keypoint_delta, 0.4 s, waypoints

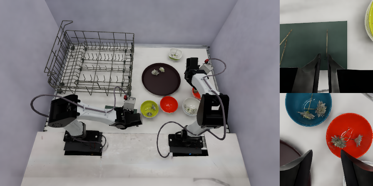R 371 861 532, 58 72 39, 57 -2 -82, 56. L -53 935 329, 9 75 66, 99 3 -17, 13. Camera 976, 2 88 47, 100 -2 0

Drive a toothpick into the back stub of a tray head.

R492503511419493535472498579 L500500500504500499495500501
